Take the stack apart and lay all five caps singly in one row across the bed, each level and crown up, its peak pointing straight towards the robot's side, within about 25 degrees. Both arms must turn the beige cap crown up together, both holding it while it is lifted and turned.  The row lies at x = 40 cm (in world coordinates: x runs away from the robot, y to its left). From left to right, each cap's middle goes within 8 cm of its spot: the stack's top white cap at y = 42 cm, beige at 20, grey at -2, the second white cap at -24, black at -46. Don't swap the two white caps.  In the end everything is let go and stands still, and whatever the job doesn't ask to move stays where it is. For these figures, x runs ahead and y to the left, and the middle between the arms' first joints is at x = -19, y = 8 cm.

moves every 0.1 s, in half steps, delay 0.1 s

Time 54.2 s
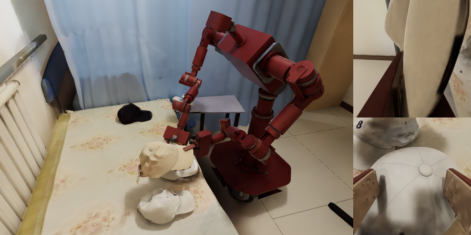C534 R489711468463558428410497544056e535658589 L509683445416492447493600496006e581653424

R496506492
R496504492501500496500
R498506495
R498504495501500498500
R498506495e482484491
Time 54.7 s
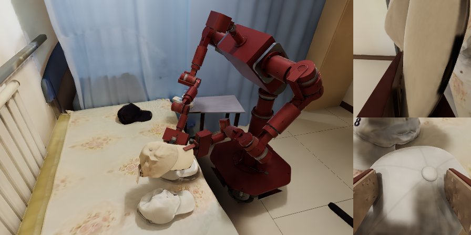C534 R489713466464560429410498543056e533656586 L509683445416492447493600496006e578651425

R498504495503500499500e482484491 Le487492506
R496502494 Le489492507
R498502495501498498500
R499504496
R497504497501500498500
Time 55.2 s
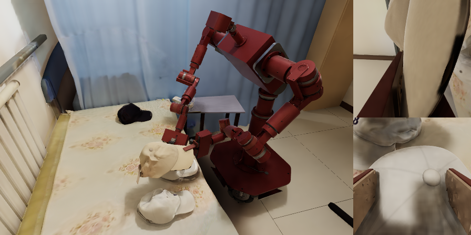C534 R488714464466562429410499543056e530653584 L509683445416492446493600496006e576650426

R499502497
R499502497503500499500
R499504496
R498502495
R497502497501500498500
